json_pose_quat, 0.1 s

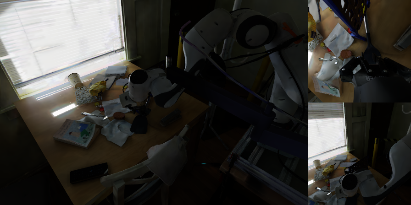R 564 377 76, 32 -23 -92, -91 -36 -22, 38. Camera -19 880 784, 52 -57 -63, -73 -68 1
{"arm": {"position": [0.564, 0.377, 0.076], "rotation": [0.001, 0.800, -0.565, 0.200], "gripper": 0.038}}

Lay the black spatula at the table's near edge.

{"arm": {"position": [0.555, 0.348, 0.085], "rotation": [0.003, 0.820, -0.536, 0.199], "gripper": 0.037}}
